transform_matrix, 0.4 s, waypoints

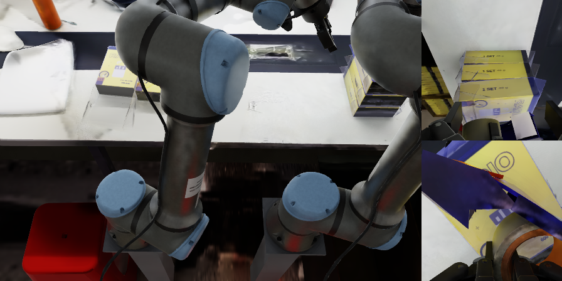R 463 -510 222, -14 0 -99, -57 -82 8, 17. L 481 -335 258, 0 -57 -82, 100 0 0, 87. Camera -330 9 997, 53 0 -85, 1 -100 0
right matrix: 0.810 -0.569 -0.142 0.463 -0.575 -0.818 0.002 -0.510 -0.117 0.080 -0.990 0.222; gripper: 0.017
left matrix: -0.001 1.000 0.003 0.481 0.820 0.003 -0.572 -0.335 -0.572 0.001 -0.820 0.258; gripper: 0.087

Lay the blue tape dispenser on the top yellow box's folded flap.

right matrix: 0.804 -0.578 -0.142 0.459 -0.583 -0.812 0.008 -0.506 -0.120 0.076 -0.990 0.219; gripper: 0.000
left matrix: -0.001 1.000 0.004 0.481 0.820 0.003 -0.572 -0.335 -0.572 0.003 -0.820 0.258; gripper: 0.088
